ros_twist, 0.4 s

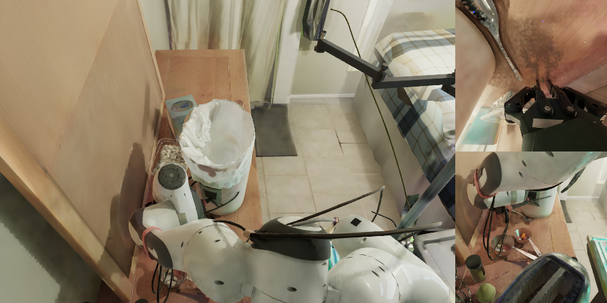R 571 -295 15, 23 -36 -90, 80 60 -3, 25. Camera 337 303 941, 2 -67 -74, -100 -3 0

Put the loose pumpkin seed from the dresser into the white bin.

twist: {linear: {x: 0.000, y: -0.001, z: 0.001}, angular: {x: -0.02, y: 0.00, z: 0.00}}
gripper: {position: 0.000}
